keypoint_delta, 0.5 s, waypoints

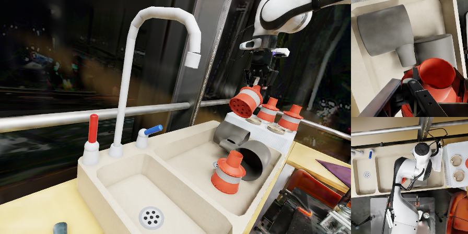R 373 73 729, 21 98 -4, 56 -16 -81, 47. Camera 428, 8 34 94, 97 -23 0

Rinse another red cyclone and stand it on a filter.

R541525582608444546560462610
